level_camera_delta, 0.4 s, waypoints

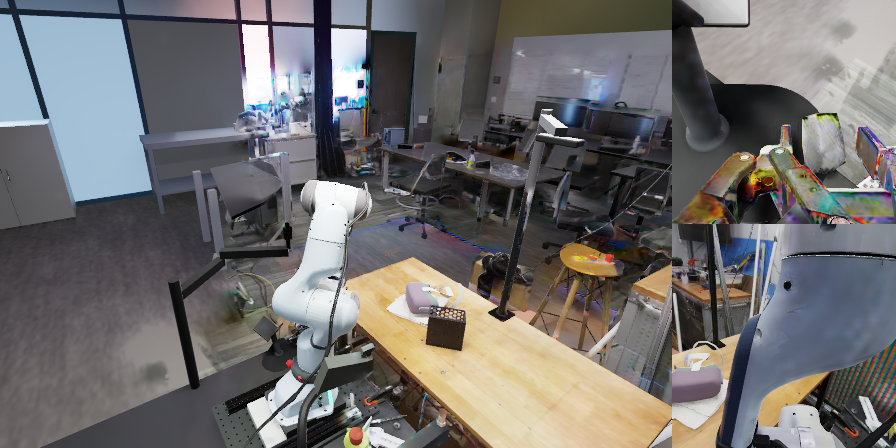R -181 1027 1206, -73 65 21, 27 0 96, 52. Camera 1020, 0 40 92, 100 0 0

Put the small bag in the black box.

R499497500500500500484
